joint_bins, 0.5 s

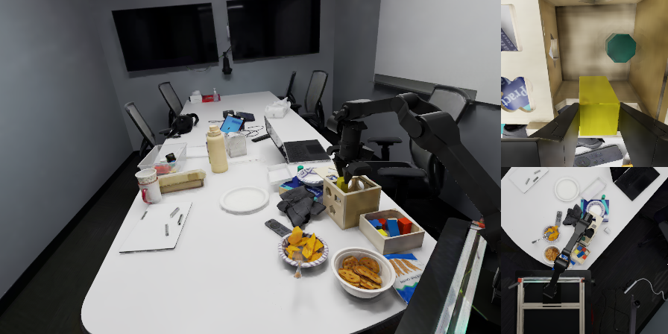R joints -28 144 128 -71 -3 95, 449 -225 163, 9 2 -100, -84 54 -6, 26. Camera 83 550 602, 67 -62 -41, -71 -70 -10

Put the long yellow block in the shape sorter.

128 134 115 146 128 128 62
